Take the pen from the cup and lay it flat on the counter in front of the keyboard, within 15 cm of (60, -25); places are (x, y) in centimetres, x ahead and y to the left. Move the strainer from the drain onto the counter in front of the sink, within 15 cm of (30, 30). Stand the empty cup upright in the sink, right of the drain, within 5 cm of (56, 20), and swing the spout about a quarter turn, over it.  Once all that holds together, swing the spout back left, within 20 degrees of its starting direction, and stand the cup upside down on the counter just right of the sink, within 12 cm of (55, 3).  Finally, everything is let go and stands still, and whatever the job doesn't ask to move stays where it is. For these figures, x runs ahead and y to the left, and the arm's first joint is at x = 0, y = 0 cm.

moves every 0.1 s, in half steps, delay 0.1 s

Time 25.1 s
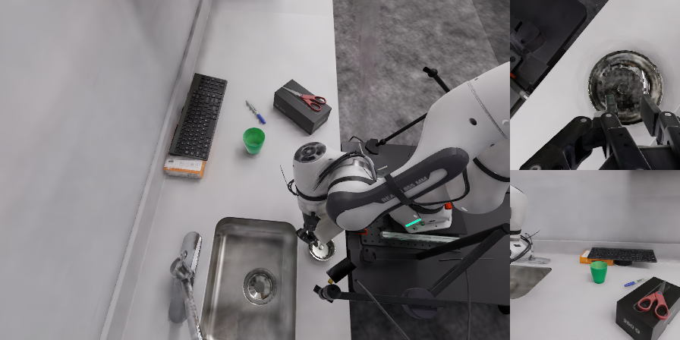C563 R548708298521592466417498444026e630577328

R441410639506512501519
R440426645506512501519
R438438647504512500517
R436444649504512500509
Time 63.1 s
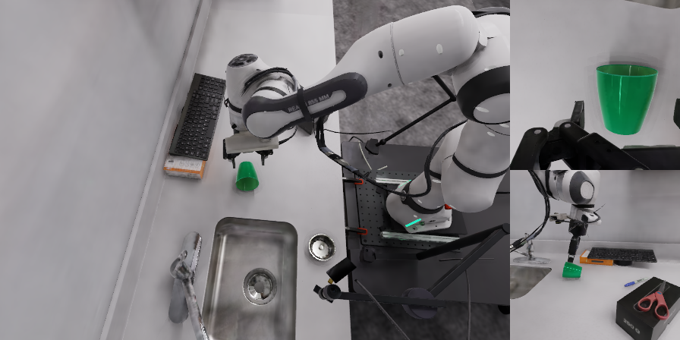C563 R495698352504595468401500488082e600586345

R470534541430502494500
R468532543430502494500
R466528537438502496500
R467524535446502499500
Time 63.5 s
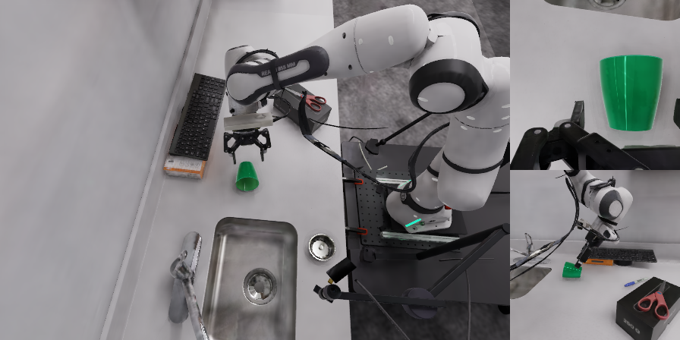C563 R495703357509579439401502488082e590596356

R467516527460502500500
R470506519470502501500
R473496512482502502500
R475488506488504505500
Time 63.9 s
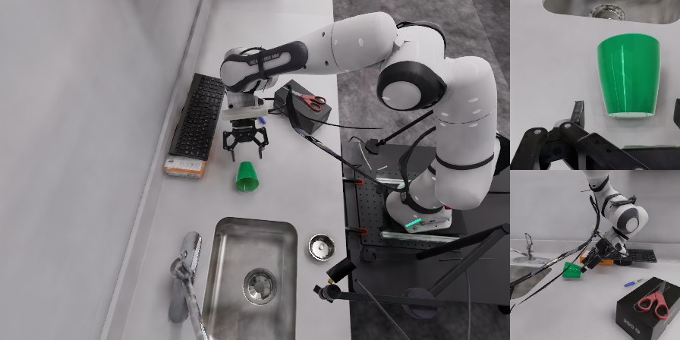C563 R494708360511566426401503488082e583606365

R479486506491504505500
R483484507493504505500
R487486507494504503500
R491492507494504503500
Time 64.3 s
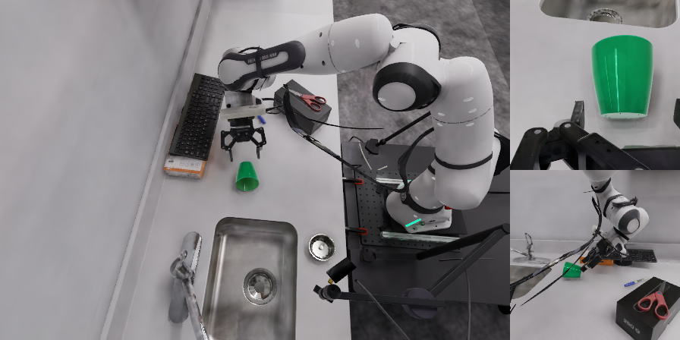C563 R492707360510565424401501488082e582608366

R493498505
R496502504
hold
hold
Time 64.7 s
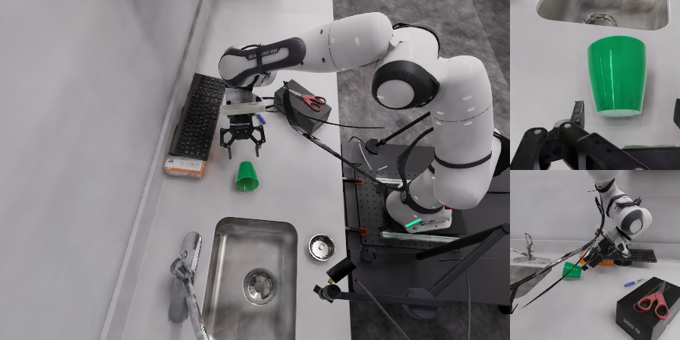C563 R491706362508563422401500490082e582608368

hold
hold
hold
hold
